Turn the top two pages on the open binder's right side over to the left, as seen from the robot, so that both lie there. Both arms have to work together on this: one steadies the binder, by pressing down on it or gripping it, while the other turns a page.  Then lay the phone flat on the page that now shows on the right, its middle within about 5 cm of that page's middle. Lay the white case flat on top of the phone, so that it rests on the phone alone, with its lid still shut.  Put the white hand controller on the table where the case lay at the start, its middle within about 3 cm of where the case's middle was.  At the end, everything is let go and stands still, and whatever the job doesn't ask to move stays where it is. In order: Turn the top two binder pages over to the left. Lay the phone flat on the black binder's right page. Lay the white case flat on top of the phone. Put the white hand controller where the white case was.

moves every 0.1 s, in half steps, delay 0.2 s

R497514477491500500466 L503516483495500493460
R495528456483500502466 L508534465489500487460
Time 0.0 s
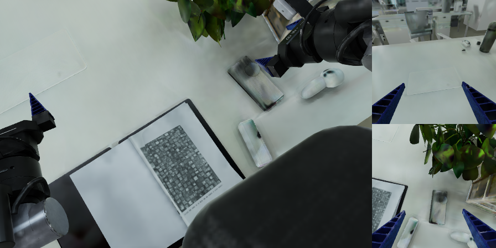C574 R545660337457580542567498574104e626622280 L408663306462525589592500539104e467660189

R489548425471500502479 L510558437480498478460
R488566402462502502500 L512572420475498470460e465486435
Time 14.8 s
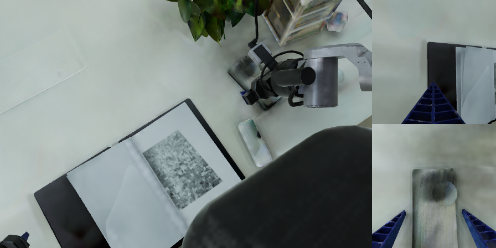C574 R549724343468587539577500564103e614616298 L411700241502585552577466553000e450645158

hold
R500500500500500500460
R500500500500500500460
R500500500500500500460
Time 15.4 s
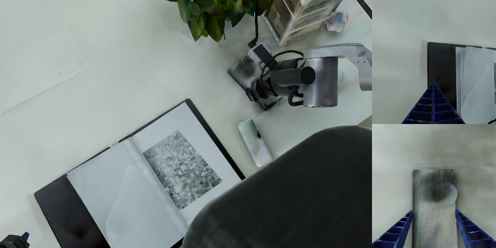C574 R549724343468587539577500564076e614616298 L411700242502585552577466553000e450645158

R500500500500500500460
R500490500
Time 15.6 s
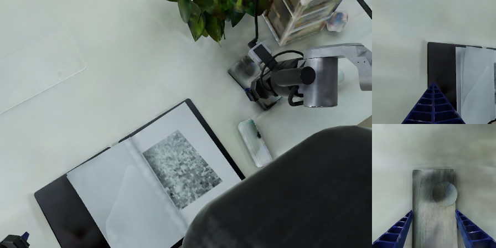C574 R549724343468587539577500564076e614616298 L411700242502585552577466553000e450645158

R500480500
R512452486
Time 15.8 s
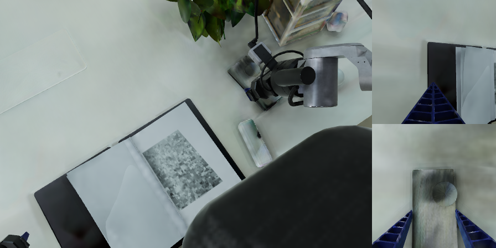C574 R549724343468587538577500564076e614616298 L411700242502585552577466553000e450645158

R525428471
R518432439
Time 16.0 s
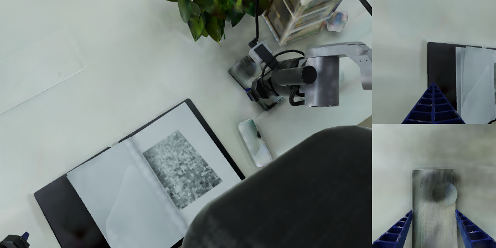C574 R549721342469587538577500564076e616613298 L411700242502585552577466553000e450645158

R500444413499500502490
R447470402498502503490
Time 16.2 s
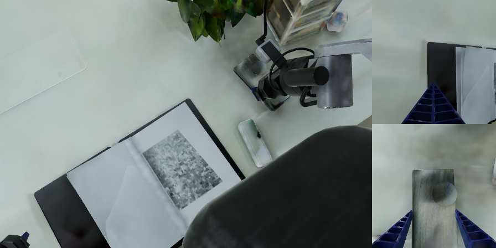C574 R552714339469587539578499563076e619608297 L411700242502585552577466553000e450645158

R412490412500504500490
R383494410498504503490
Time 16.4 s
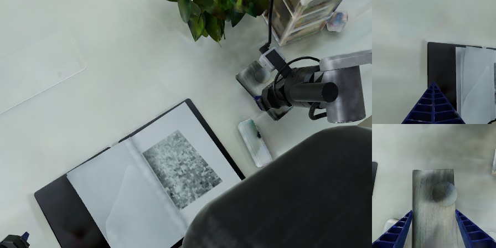C574 R551709330469587539578499562076e621606295 L411700242502585552577466553000e450645158

R386492416e434620484
R389494415499504502490e418622475
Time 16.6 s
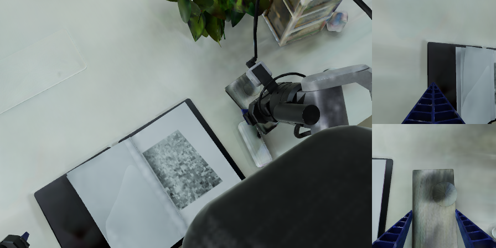C574 R541709320471587540579499561076e618615295 L411700242502585552577466553000e450645158

R392496415499506502490
R391496416501504503490
